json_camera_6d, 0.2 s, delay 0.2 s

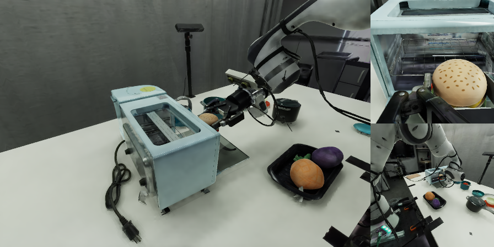R 73 -6 607, -82 52 -24, -49 -44 75, 67. Camera 457, -3 -86 -52
{"arm": {"position": [0.073, -0.006, 0.607], "rotation": [-0.282, -0.738, -0.613, -0.495, -0.435, 0.752], "gripper": 0.067}}

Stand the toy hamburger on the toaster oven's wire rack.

{"arm": {"position": [0.052, 0.002, 0.595], "rotation": [-0.282, -0.738, -0.613, -0.497, -0.435, 0.751], "gripper": 0.027}}
